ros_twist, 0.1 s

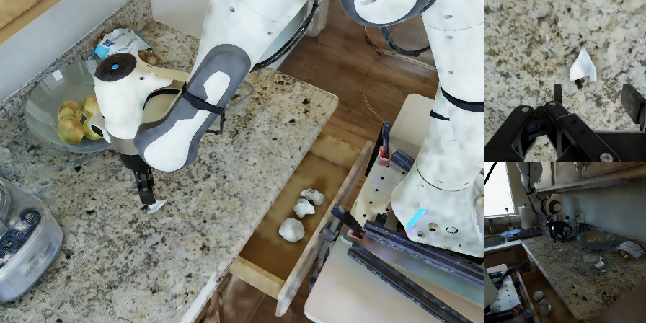R 529 251 77, 0 0 -100, -66 75 0, 61. Camera 83 660 946, 28 -52 -80, -88 -47 0

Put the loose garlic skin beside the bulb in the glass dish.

twist: {linear: {x: -0.001, y: 0.002, z: -0.112}, angular: {x: 0.00, y: 0.00, z: 0.00}}
gripper: {position: 0.061}
